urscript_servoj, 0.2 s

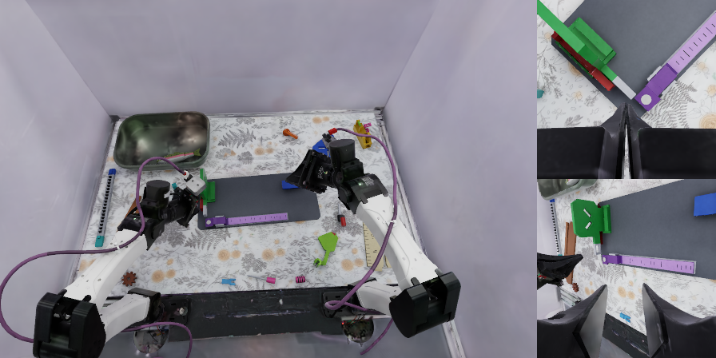R joints 16 75 67 -33 -22 40, 315 -125 235, 57 55 -61, 0 -74 -67, 38. L joints -15 69 39 -16 21 20, 289 179 108, 55 -51 -66, -68 -73 0, 0. Camera -81 -27 966, 48 -3 -88, -4 -100 1
servoj([0.2779, 1.3055, 1.1664, -0.5740, -0.3845, 0.7049]) # right
rq_move(152) # right
servoj([-0.2571, 1.1971, 0.6880, -0.2778, 0.3663, 0.3513]) # left
rq_move(255) # left

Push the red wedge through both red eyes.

rq_move(150) # right
servoj([-0.2816, 1.2030, 0.5045, 0.0793, 0.2679, 0.2380]) # left
